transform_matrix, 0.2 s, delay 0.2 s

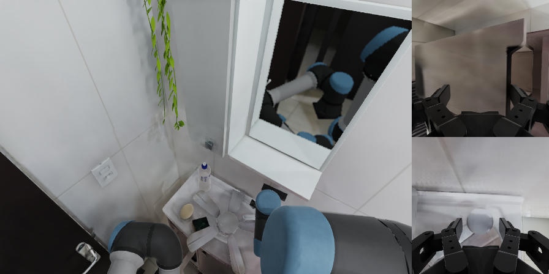R 382 -336 84, 20 -31 -93, -78 -62 4, 54. L 416 126 -233, 59 -54 -60, 34 -50 79, 85. Camera 91 36 958, 66 -23 -72, -33 -94 0
right matrix: 0.589 -0.783 0.202 0.382 -0.720 -0.621 -0.310 -0.336 0.368 0.037 -0.929 0.084; gripper: 0.054
left matrix: 0.727 0.343 0.595 0.416 0.677 -0.502 -0.538 0.126 0.113 0.794 -0.597 -0.233; gripper: 0.085

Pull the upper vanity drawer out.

right matrix: 0.586 -0.784 0.204 0.384 -0.721 -0.620 -0.310 -0.338 0.370 0.034 -0.929 0.084
left matrix: 0.692 0.399 0.602 0.388 0.698 -0.582 -0.416 0.165 0.184 0.708 -0.682 -0.231
